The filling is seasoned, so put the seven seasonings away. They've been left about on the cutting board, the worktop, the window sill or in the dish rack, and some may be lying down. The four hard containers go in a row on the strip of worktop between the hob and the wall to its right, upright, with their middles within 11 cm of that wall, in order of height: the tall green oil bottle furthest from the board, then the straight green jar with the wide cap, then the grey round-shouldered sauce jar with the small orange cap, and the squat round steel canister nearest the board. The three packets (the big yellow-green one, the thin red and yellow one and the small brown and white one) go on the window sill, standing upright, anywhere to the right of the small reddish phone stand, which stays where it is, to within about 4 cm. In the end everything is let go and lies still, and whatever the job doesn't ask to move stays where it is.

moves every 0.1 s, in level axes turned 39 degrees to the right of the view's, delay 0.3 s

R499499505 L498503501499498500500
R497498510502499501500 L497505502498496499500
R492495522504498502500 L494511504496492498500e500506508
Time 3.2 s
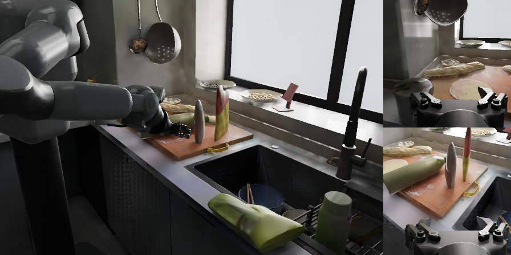C562 R572655303475556579595498531090e603586155 L444653329508524597600495493089e431634165

R490494531505498502500 L491517506494488498500e501510513
R485490544507497503500 L491523509492484498500
R482488551509496503500 L489526511491481497500
R482487555510496503500 L489527511491480496500e527522532
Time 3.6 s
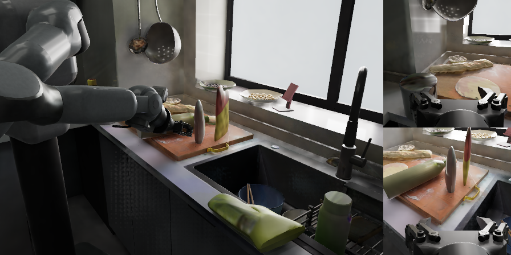C562 R571654308473553581595499532090e606591159 L441657330499528596600494503089e433636167

R481487555509496504500 L487527511490480497500e521521536
R484488548508497503500e521523546 L489528512490482497500
R487489542507497502500e517517541 L489527513491481496500
R490494528504497501500 L490525510492483497500
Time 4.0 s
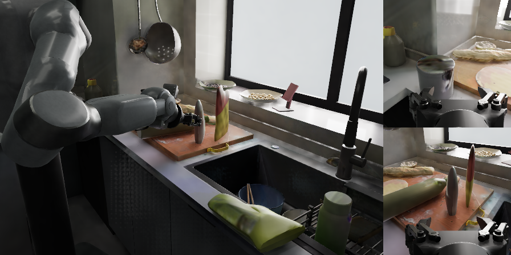C562 R565650327468542585593500536090e615604174 L433668333474541587595493532089e443643177

R494495519503498501500 L493521509493486497500e499511537
R497497509 L495515506495491499500e491508527
R499499503 L497508506497495500500
L499505503
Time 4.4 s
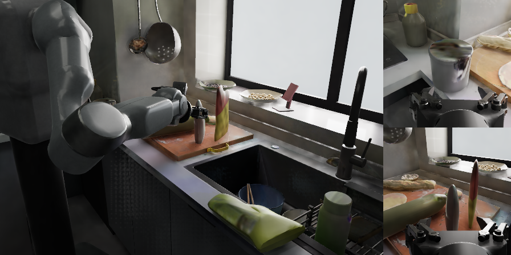C562 R561647341464534587592499539090e620611187 L427679336455553572582494556089e454649192

L501502502e495501504
Le493501501
hold
hold
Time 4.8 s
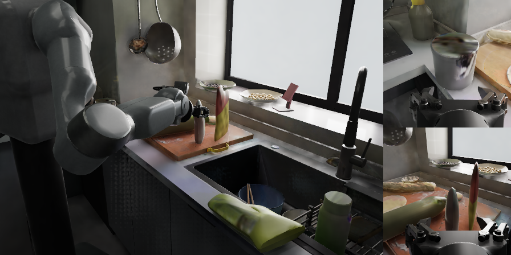C562 R560646342463533587592499539090e620612189 L426682338450556566578496562089e453651199

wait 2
R498502504
R496503508
R492507517
R489511524
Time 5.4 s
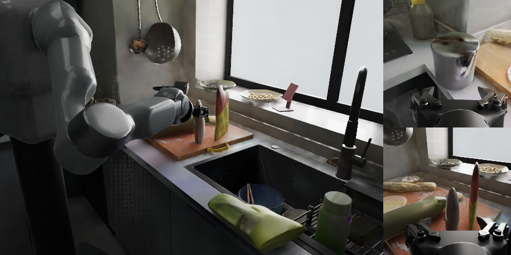C562 R560646342463533587592499539090e621612190 L426682338450556566578496562089e452652199

R487512528
R487511530
R487511531
R487511531
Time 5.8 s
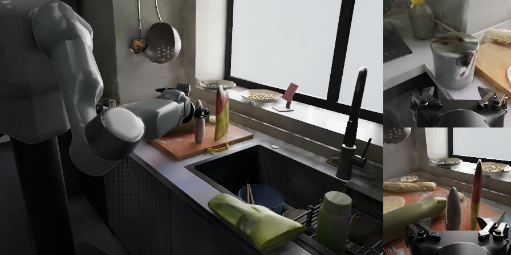C562 R557650349463533587592500539090e621616198 L426682338450556566578496562089e452652199

R490508524
R492505518e486519514
R494504513e486517508
R494503511
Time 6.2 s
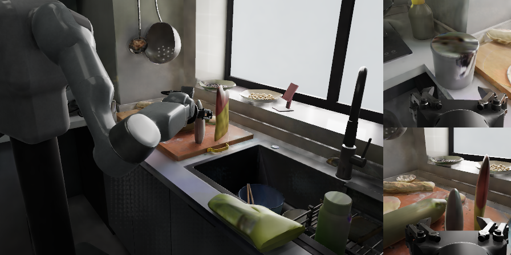C562 R552655360463533587592499540090e620623210 L426682338450556566578496562089e452652199

R497502505500501501460
R499501502500501500460
R500501500500501500460
R499501500500500500460
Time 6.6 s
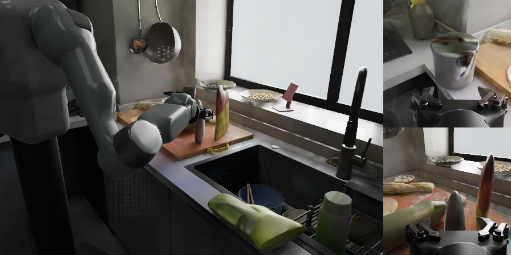C562 R549656365463533587592499539085e616628214 L426682338450556566578496562089e452652199

R499500499500500500460
R499500500500500500464
R500500500500500500467
R500500500500500500468
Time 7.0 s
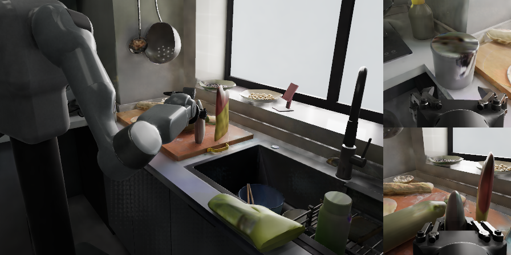C562 R549657366464533587592499539035e616628214 L426682338450556566578496562089e452652199

R500500500500500500469
R500500500500500500469
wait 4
R500495500 L497502503
R500490500 L494505507
R503476499500500500490 L488510514e475503514
R507463499500500499490 L485515519e467503519
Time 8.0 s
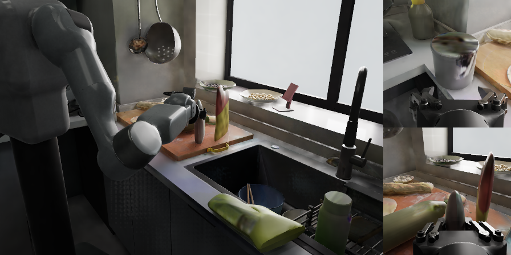C562 R549657366464533587592499539031e616628214 L426683338450556566578496562089e451652200

R522451495497498496490 L483510518
R534449490493496494490 L488506515
R544446493492497493490e544441510 L487502513e476499516
R545448496492497493490e548422512 L484501512500498500500e471498516
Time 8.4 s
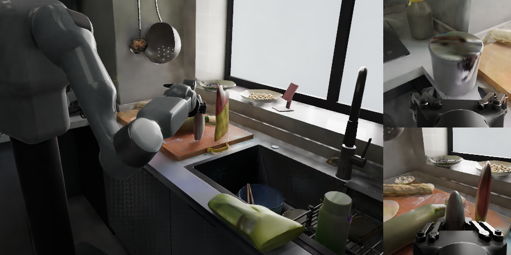C562 R551650363463538585592501539031e619624215 L421686344450556566578496562089e443652205

R546457506494499492490 L478499511500496501500
R547464515495502493490 L476500509500496500500
R546471525496505495490e520439520 L472500508500495500500e479497514
R545474532498506495490 L471500509500495501500e473495516
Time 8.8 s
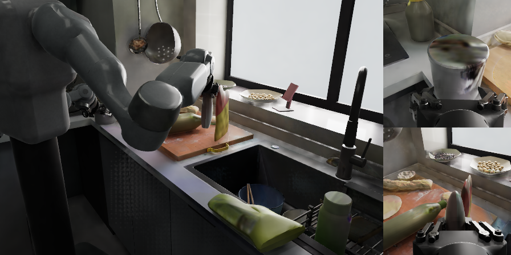C562 R566632360462551577590502543031e633604218 L415688349449556565577496564089e434652211

R544477539499508497490 L473498511500495502500
R544476544500510498490 L477500512500496500500
R543478549502511498490 L478500514500496500500e481494519
R542481551502511497490 L477500515500496500500e477493521
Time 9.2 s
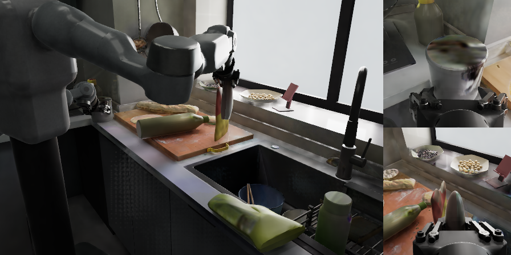C562 R584624369470558576593501536031e640581226 L404688353445556562573496569090e427651217

R540487551502511497490 L477499516500497501500
R538490552503512497490e485452544 L479500516500497501500
R534495554503513497490e481464548 L479500516500496500500
R529497556504513497490 L479500516500496500500e489493521
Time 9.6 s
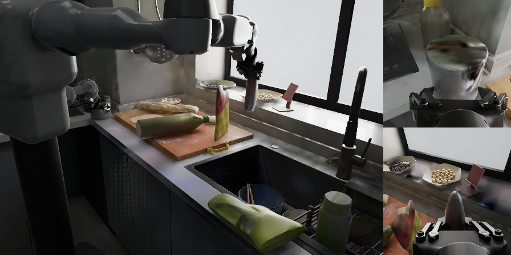C562 R600617388482557580598501521031e640561239 L395688358442556558569496573090e422649225

R524500558506514497490 L479500517500497500500e488492521
R521503559508514498490 L479500516499497501500
R515508561509515498490 L482500514500497500500
R514510563509516497490 L485500512500497500500
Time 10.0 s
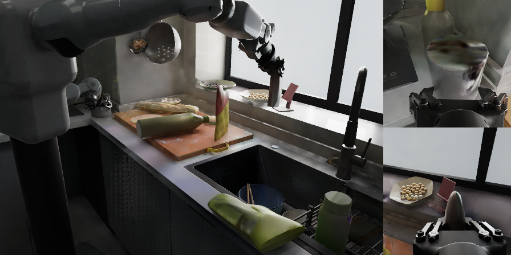C562 R616616410500552585600499501031e633548257 L387687365439556556565496576090e419647232

R509513562509515497490 L488501509
R508512562509515498490 L490501508500498500500e493494510
R503519545507510498490 L491500507e492494509
R498522530505505498490 L491500506500498500500
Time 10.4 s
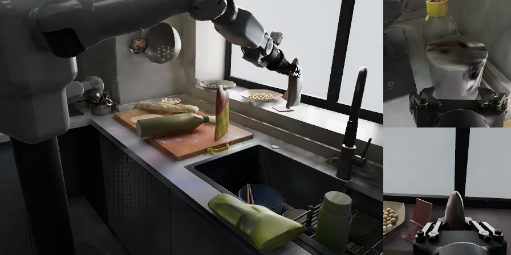C562 R626618434522541588597498477031e620549279 L380687370436556553562496578090e417645239

R497521514 L492500505
R498513506 L493500504
R498502504 L497500502
R499496504 L498500501
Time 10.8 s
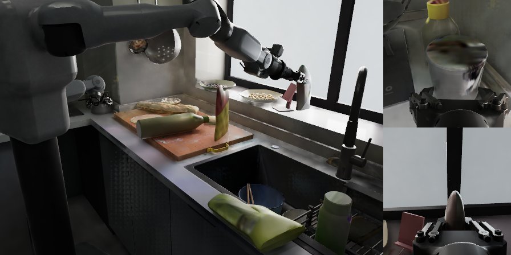C562 R629627449534534588593499464031e606560295 L377687372435556551560496580090e416644242

R499493504 L502500498
R498493504 L506500495
R498493504 L513499490
R498493504 L519499487
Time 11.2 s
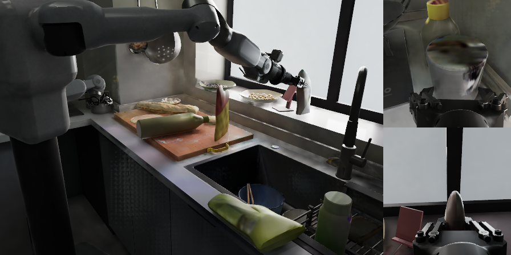C562 R630630449534534587593498464031e605562296 L376687373435556551560496580090e416643243

R498495503 L521486486
R499497501 L520474487
R500498501 L520464489
L520461489
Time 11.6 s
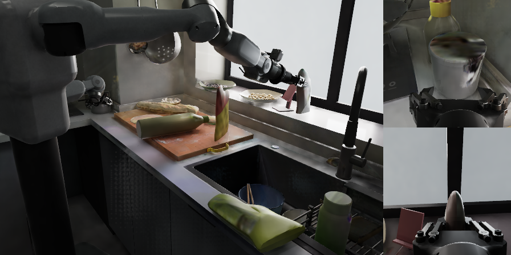C562 R629629450534533588593499464031e604562297 L380686369435556551559497580090e417645240

L518464490
L516468491
L511479493
L508486496
